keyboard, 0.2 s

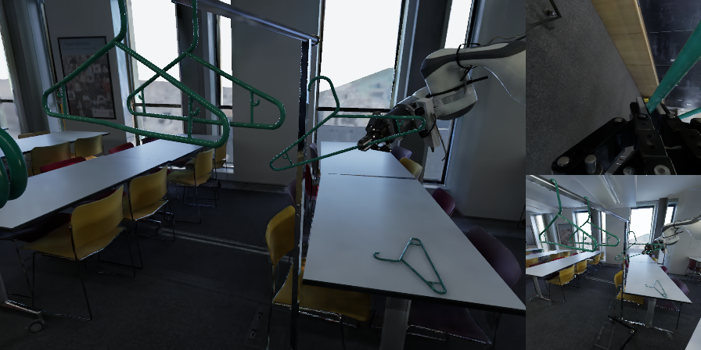R 271 156 821, -79 40 -46, -39 -91 -13, 9. Camera 710, 0 28 96, 100 -1 0

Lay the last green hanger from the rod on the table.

> d13 f13 w6 i1 e2 l2 x9
